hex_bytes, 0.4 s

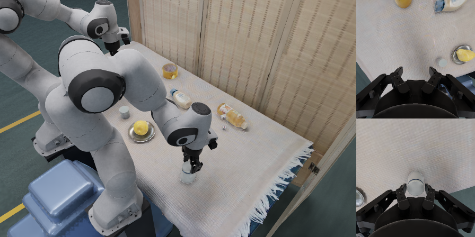R 47 967 617, -9 99 -5, 43 0 -90, 55. L -322 840 1147, 0 100 0, 40 0 -92, 78. Camera 1057, 0 74 67, 100 0 0

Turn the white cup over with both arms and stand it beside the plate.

8047FF87C80080080059380080080080080080015B
